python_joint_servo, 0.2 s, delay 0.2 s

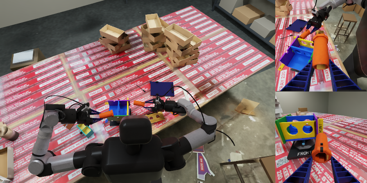R joints -52 -82 65 -99 -4 -44 -25, 405 -105 108, 24 96 -14, 97 -24 0, 44. L joints 13 83 59 -121 148 79 126, 241 191 299, 18 -86 -47, -97 -24 6, 38. Camera -200 -37 1220, 55 -1 -83, -6 -100 -3
right.servo_j([-0.915, -1.438, 1.128, -1.734, -0.073, -0.764, -0.441])
right.gripper.move(0.044)
left.servo_j([0.226, 1.448, 1.029, -2.120, 2.580, 1.383, 2.202])
left.gripper.move(0.038)

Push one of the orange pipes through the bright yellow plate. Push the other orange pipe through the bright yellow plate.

right.servo_j([-0.974, -1.391, 1.152, -1.615, -0.004, -0.982, -0.415])
right.gripper.move(0.000)
left.servo_j([0.209, 1.412, 1.060, -2.163, 2.566, 1.397, 2.175])
left.gripper.move(0.000)
